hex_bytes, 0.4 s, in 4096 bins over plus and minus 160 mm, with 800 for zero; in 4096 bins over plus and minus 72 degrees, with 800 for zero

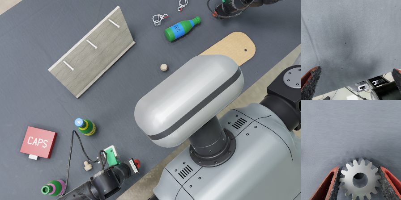R 286 1041 632, -27 91 32, 78 1 63, 42. L -83 1008 2, 15 97 20, 87 -23 44, 84. Camera 1064, 0 97 24, 100 0 0

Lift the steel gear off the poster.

8058068077F97FB7FF44B800800800800800800000
